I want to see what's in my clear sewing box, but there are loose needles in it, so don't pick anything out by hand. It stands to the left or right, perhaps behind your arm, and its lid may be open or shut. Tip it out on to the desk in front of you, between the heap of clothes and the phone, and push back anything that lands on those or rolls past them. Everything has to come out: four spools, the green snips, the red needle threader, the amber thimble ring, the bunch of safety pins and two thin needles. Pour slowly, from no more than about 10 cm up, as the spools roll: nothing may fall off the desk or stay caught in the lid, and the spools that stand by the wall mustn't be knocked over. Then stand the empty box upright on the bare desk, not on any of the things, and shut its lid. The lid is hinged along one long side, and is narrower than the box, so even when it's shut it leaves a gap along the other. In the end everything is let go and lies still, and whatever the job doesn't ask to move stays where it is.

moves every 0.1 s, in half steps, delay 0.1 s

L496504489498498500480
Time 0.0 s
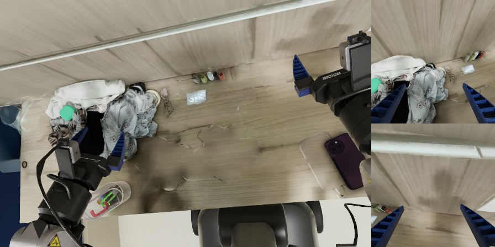C576 R541653302477554581596499528102e578650197 L412661261512558580599498486102e429650152

L493510479494496499480
L490514472492494499488e478474460
L490512472492494499500e469468453
L494514475492498499500
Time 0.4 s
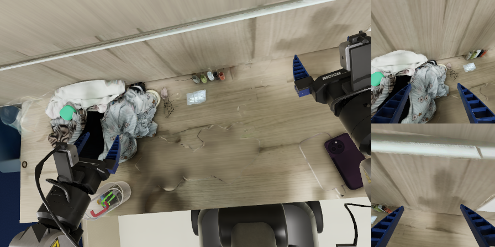C576 R541653302477554581596499528102e578650197 L411662257510561579599497490083e427648148

L494512477494496499500
L490510474492494499500e481472465
L490512472492494499500e476466462
L493514470492496501500
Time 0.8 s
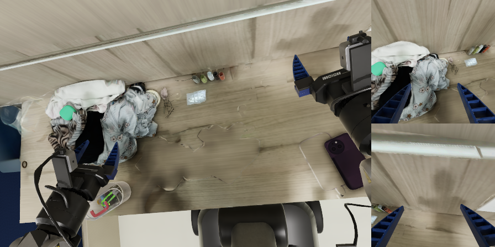C576 R541653302477554581596499528102e578650197 L409665252507564576600496494083e424643142

L493514470492494499500
L490512472492494499500
L490514472492494499500e490476476
L490512472492494499500e488472474
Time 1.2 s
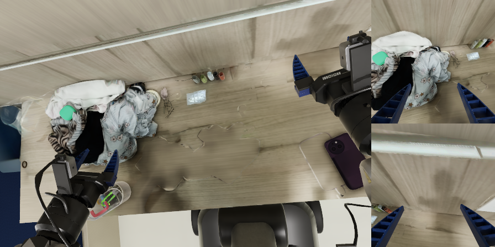C576 R541653302477554581596499528102e578650197 L407667247505568573600495498083e423640138

L495510479492498499500
L495508481494496499500
L492510476492494499500
L490512472490492498500
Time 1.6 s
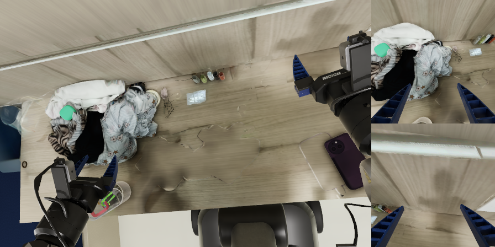C576 R541653302477554581596499528102e578650197 L406669243504572570600493502083e422636134

L488512472492492499500e491476480
L488512472492494499500e489472478
L491514470490494498500
L492512472490494498500
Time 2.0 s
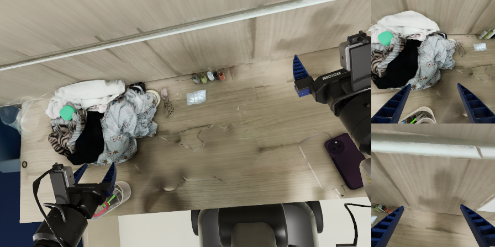C576 R541653302477554581596499528102e578650197 L404671237501575566599492507083e421633131

L491510478492496499500
L491510478492494499500e488476486
L490512474490492498500e486472484
L491514470488494498500
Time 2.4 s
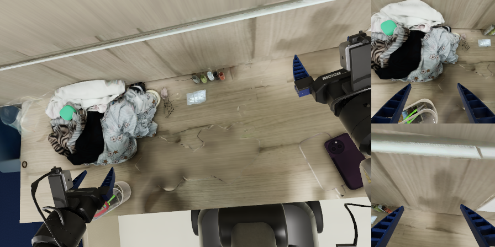C576 R541653302477554581596499528102e578650197 L402673233499579561599491512083e421630129

L493512470490494498500
L491512470490492498500
L491512470488492498500e486474488
L491508478492494499500e481470489
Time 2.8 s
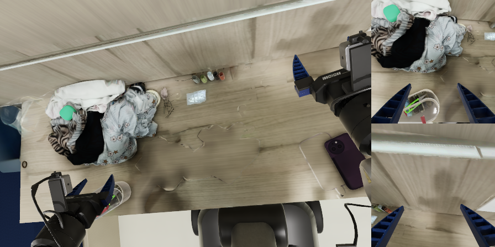C576 R541653302477554581596499528102e578650197 L400676227498583555598491518083e420627127

L491510478492494499500
L492512474488492498500
L490514472486492498500
L490512472488492498500e477468492
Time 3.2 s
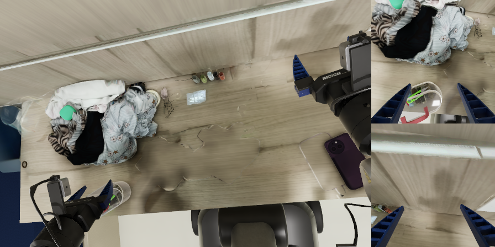C576 R541653302477554581596499528102e578650197 L399678223496587549597491524083e417623126

L488512472488490498500e475460492
L494510475490494498500
L493510479488494498500
L492512474486490498500
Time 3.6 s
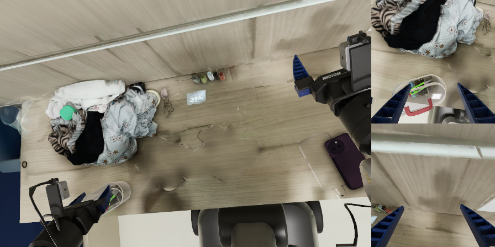C576 R541653302477554581596499528102e578650197 L397680218495590543595491530083e413618125

L491510478488490498500e469466503
L493508481488492498500e465456503
L494510477488494498500
L497508483492496499500
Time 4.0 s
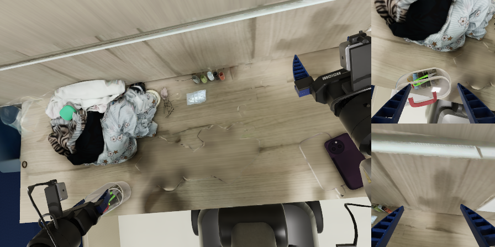C576 R541653302477554581596499528102e578650197 L395681214493594535592493538083e408613126

L497508483490494498500e477470506
L497508483488492498500e468462511
L497508483490494498500
L498506486490494496500
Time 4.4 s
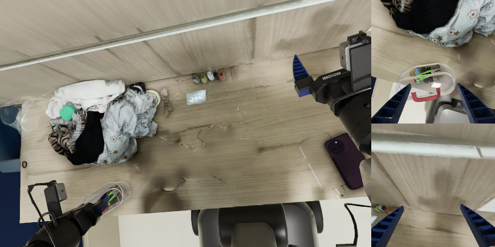C576 R541653302477554581596499528102e578650197 L394683211492596529590494543083e403608127

L498506486490494496500e476470510
L497504491494496499500e474464512
L498506486492496499500
L498506488492496499500
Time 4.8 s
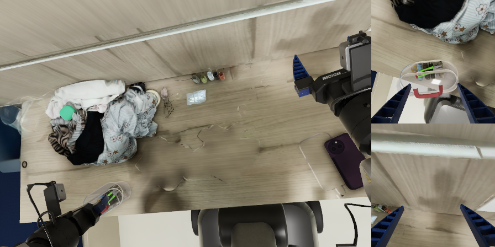C576 R541653302477554581596499528102e578650197 L393684209493597523588495547083e400604129

L499504492
L499504494494496499500e479470515
L499504492492494497500e472464522
L498504488490494498500
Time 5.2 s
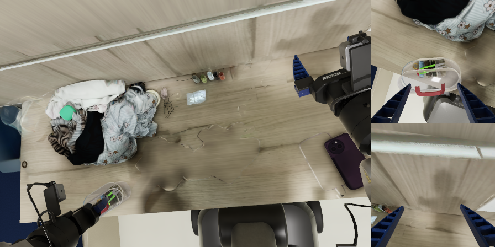C576 R541653302477554581596499528102e578650197 L393684208493598519587496550083e397601131

L498504488490492498500
L498504489490494498500
L497504491490494496500e476472527
L497504491490494496500e473468528
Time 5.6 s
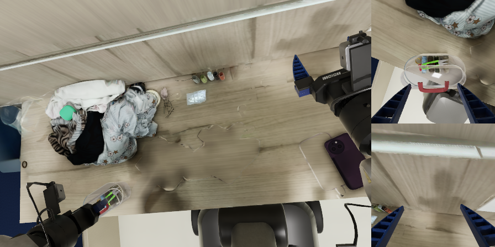C576 R541653302477554581596499528102e578650197 L392685206494599512584498554083e393598135

L497504491492496499500
L501502494
hold
hold
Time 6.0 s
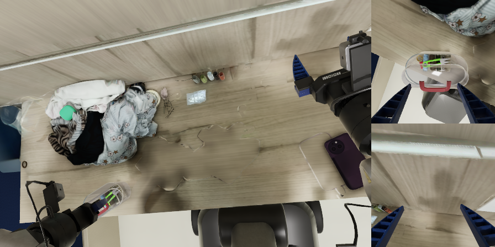C576 R541653302477554581596499528102e578650197 L392685205494599509583500556083e390595138

hold
L502504498500504500500
L502508500
L500510500500506500500
L498510500500506500500
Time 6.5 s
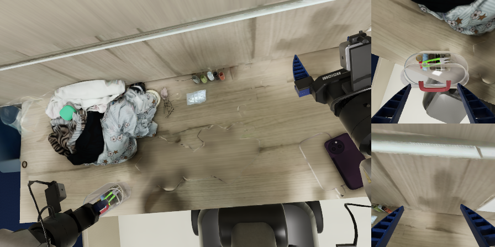C576 R541653302477554581596499528102e578650197 L392686204495599509584500555083e390595138

L498510502
L500510502e495492507
L499508504e495492507
L498508498
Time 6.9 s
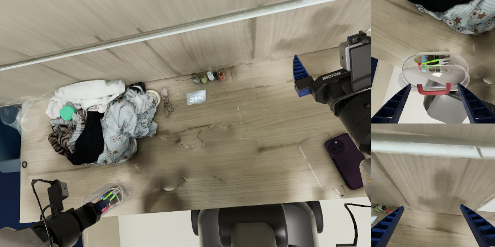C576 R541653302477554581596499528102e578650197 L392688205495599509585499553083e390595139

L498510500
L498508502
L497508504
L497510504
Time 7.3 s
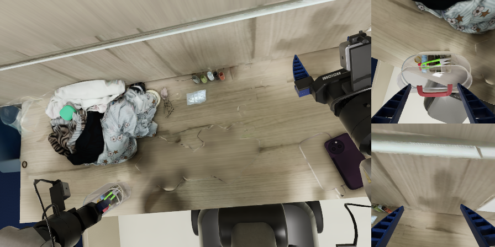C576 R541653302477554581596499528102e578650197 L392690204495600508585500553083e389595139

L500500500
L500500500
L500500500
hold
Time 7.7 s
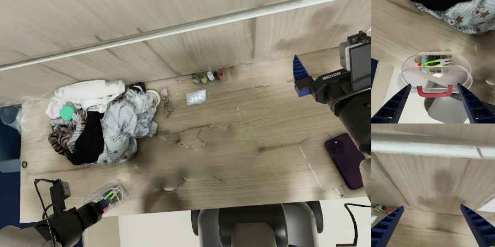C576 R541653302477554581596499528102e578650197 L392690205495599509585500553083e389595140

L500500498500500500472
L500500498500500500472
L500502498500500500483
L500502500500500500493
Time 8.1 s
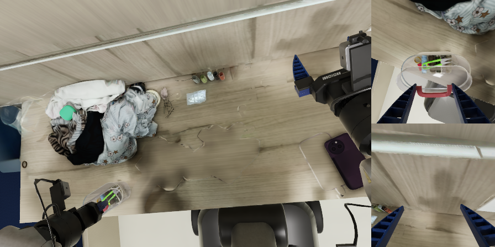C576 R541653302477554581596499528102e578650197 L392690205495599509585500553063e389595140

L500502500500500500493
L500500498498500500494
L500500498498500500504
L500502498500500500490
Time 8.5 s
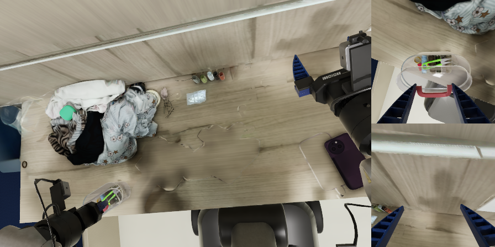C576 R541653302477554581596499528102e578650197 L392690205495599509585500553063e389595140

L500502498
L500500498500500500504
hold
L501498496508500503500
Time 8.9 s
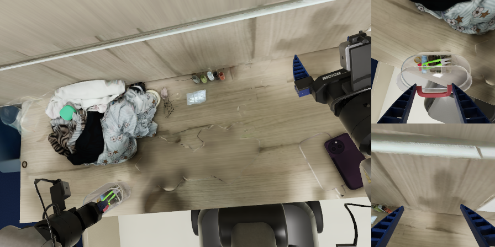C576 R541653302477554581596499528102e578650197 L392690205495599509585500553063e390595139

L501496494515502508500
L504494490524504516500
L506490487529504519500
L509492479532504517500
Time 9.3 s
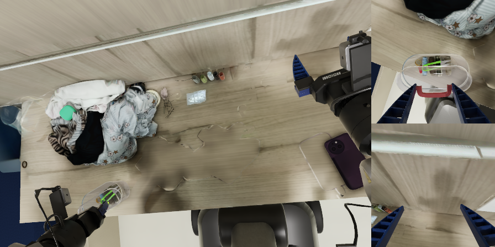C576 R541653302477554581596499528102e578650197 L392689204487597522586500551063e398596129

L507494479532506517500e619500415
L508496477532506517500
L505496479532506517500
L504500474530506515500
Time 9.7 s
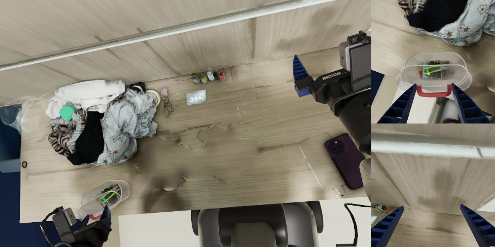C576 R541653302477554581596499528102e578650197 L393687202477585546589500545063e420595114

L502502474532508515500
L502504474532508515500
L502506474530508513500
L502506476532508513500
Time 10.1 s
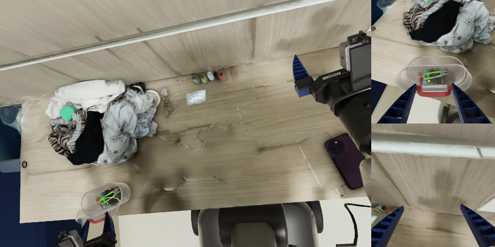C576 R541653302477554581596499528102e578650197 L394687198472568567592500539063e436594109

L499506478532508513500
L499508480534508514500
L500508486534510514500e478544511
L500512486535508512500e467554515
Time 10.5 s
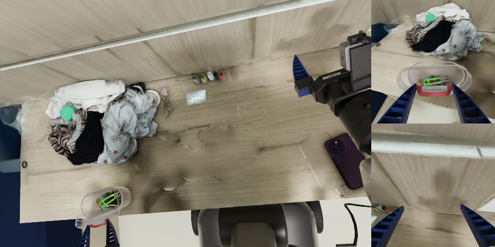C576 R541653302477554581596499528102e578650197 L394687194471547583594501533063e439599109

L498510488537508510500
L500512488537506510500
L499514492537506510500
L501514494537506510500
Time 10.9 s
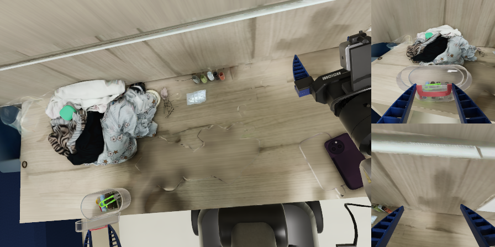C576 R541653302477554581596499528102e578650197 L394689190472521594596500528063e434613114

L501514494537504512500e476602565
L500510500521502507514e481562546
L499508508506502501513
L497500504500502500509
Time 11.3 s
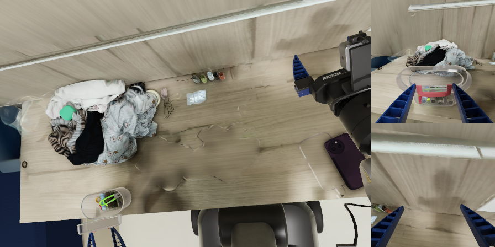C576 R541653302477554581596499528102e578650197 L394691189474501596596500526070e432628122

hold
hold
hold
L502488488490500498500
L506476475481500495500
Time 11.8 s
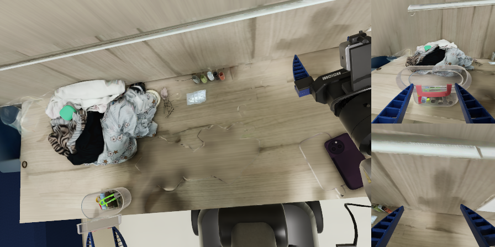C576 R541653302477554581596499528102e578650197 L394691189474502597597500526074e431626122

L508468461477500494500
L506468460477498494500
L502480476486498496500
L500492490e491478494
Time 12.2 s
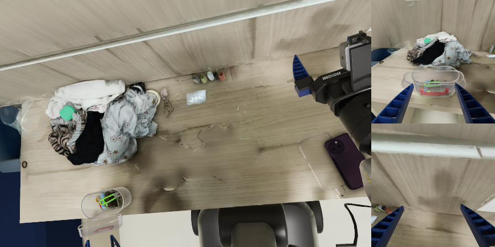C576 R541653302477554581596499528102e578650197 L396686184475517595597500526074e432612114

hold
hold
hold
hold
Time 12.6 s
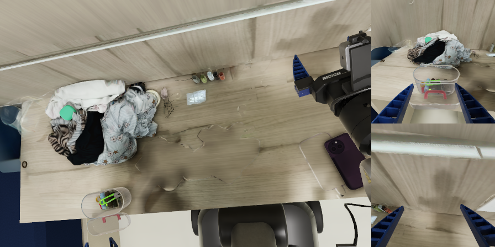C576 R541653302477554581596499528102e578650197 L396685183474518595597500526074e431609113

hold
hold
L495498507500510502466
L488498514501518504466
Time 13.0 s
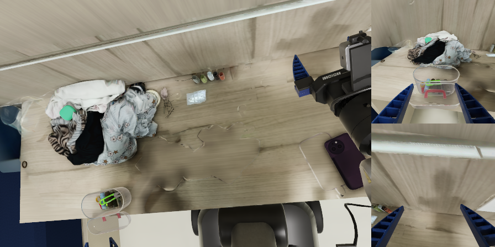C576 R541653302477554581596499528102e578650197 L396685183475518595597500525068e430610113

L481500517501524506478
L479502519499528506500
L478502521499528506500
L478502521499526506500
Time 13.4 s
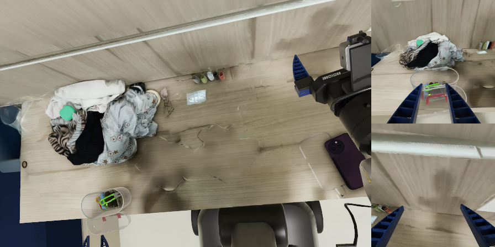C576 R541653302477554581596499528102e578650197 L392685186491517598600503508041e420611118

L480502521497526504500e435506538
L482502522497528504500e435504542
L484504522495528503500
L484508522495526505500
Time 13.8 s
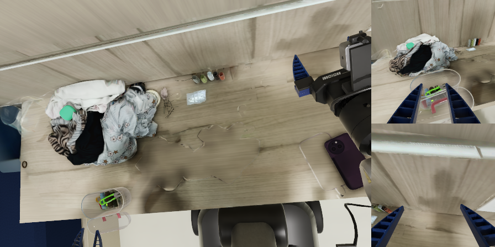C576 R541653302477554581596499528102e578650197 L389685191510518598599506489041e409613125

L482506522495526505500
L484506522493526505500e449504553
L484506524491526505500e449500555
L486508522491526503500
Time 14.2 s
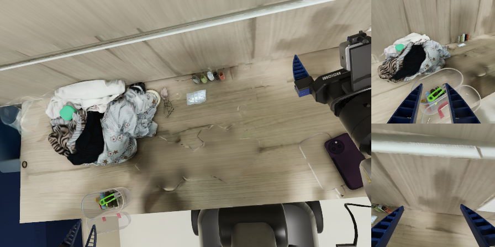C576 R541653302477554581596499528102e578650197 L385686195527522594595508471041e400614134

L486508522489526504500
L484508524487526506500
L484506522489524506500
L489508520487522508500e464484549
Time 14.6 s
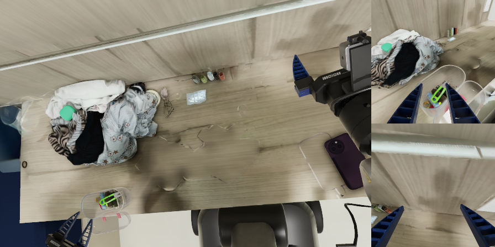C576 R541653302477554581596499528102e578650197 L383687200542530585588507454041e392614144

L489508519485520508500e464472547
L491508517485518508500
L494506511489512506500
L494506509489510506500
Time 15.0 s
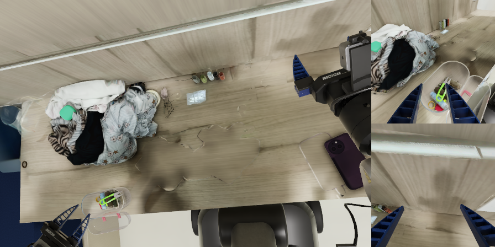C576 R541653302477554581596499528102e578650197 L381688203551540576581507442041e387610152

L494508509485512506500
L494506513485512508500e478468535
L494504511487512508500e480470535
L497504504491508505500
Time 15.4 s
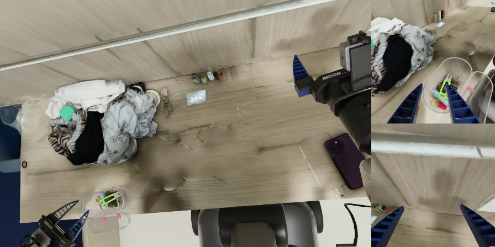C576 R541653302477554581596499528102e578650197 L379690206554550568576505435041e383605156

L497504506491506505500
L497506506487506506500
L495504507487508508500
L497504506489508506500
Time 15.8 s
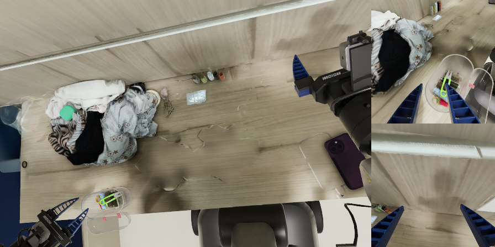C576 R541653302477554581596499528102e578650197 L379690207555557561573503432041e381600160

L497504506489508506500e489474531
L497502504493504505500e492480527
L497502504491504507500
L497506504485506508500
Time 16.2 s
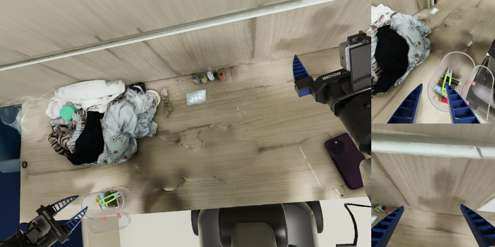C576 R541653302477554581596499528102e578650197 L378691208555563555570501428041e379595165

L495504507482508509500
L495504507484508510500
L497504508482508513500
L497504508477506515500
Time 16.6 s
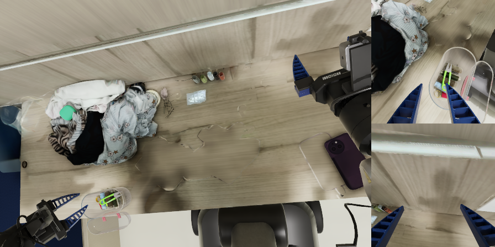C576 R541653302477554581596499528102e578650197 L377692209553572544567497425041e378589169

L497500508479506515500
L497500504489504508500
hold
hold
